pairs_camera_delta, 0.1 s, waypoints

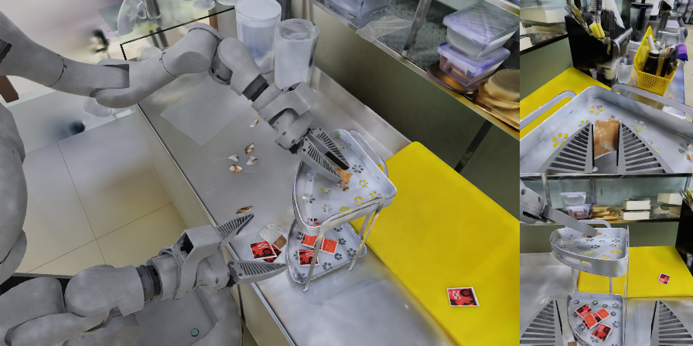R 11 141 743, 78 -14 61, 53 68 -51, 119. L 175 -6 807, 72 69 10, -54 65 -54, 31. Camera 983, 0 -63 -78

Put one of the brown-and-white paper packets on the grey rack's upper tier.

L: position x=+42 y=+34 z=+3 rotation rx=+2.4 ry=-2.2 rz=+1.8 grip=-2
